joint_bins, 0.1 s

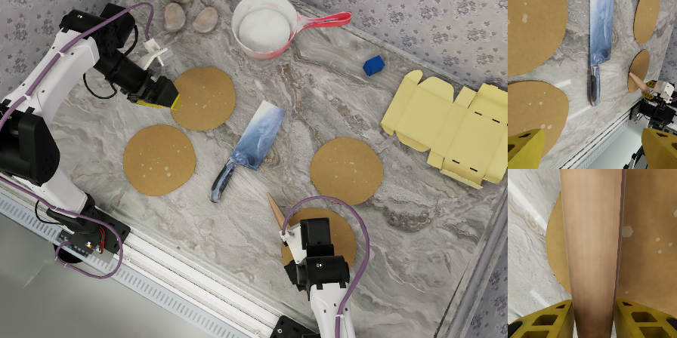R joints 32 71 39 -56 -1 -24, 153 -205 45, 2 2 -100, 83 -56 0, 26. L joints 8 101 82 -80 46 12, 310 237 161, 1 -72 -70, 3 -70 72, 70. Camera 104 -94 1062, 18 10 -98, 48 -88 0

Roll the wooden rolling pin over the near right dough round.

129 130 127 131 128 128 54 128 128 128 128 128 128 193
